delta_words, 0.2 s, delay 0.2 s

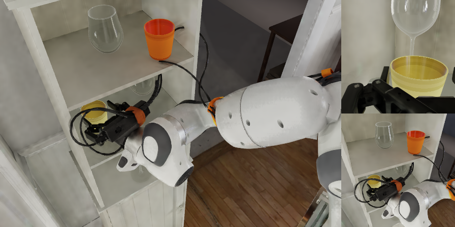R -223 655 600, -75 3 66, 66 -1 75, 88. Camera 981, 0 74 67, 100 0 0

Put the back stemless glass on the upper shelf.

R left 5 up 12 tipaway 1 tipleft 1
